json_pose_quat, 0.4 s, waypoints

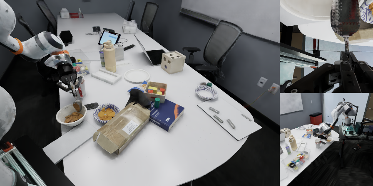R 383 278 166, -29 -77 -56, 94 -35 0, 8. Camera 93 -330 639, 65 46 -61, 60 -80 3
{"arm": {"position": [0.383, 0.278, 0.166], "rotation": [0.267, 0.727, 0.502, -0.384], "gripper": 0.008}}

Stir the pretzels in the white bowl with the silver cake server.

{"arm": {"position": [0.376, 0.232, 0.159], "rotation": [0.267, 0.729, 0.507, -0.375], "gripper": 0.000}}
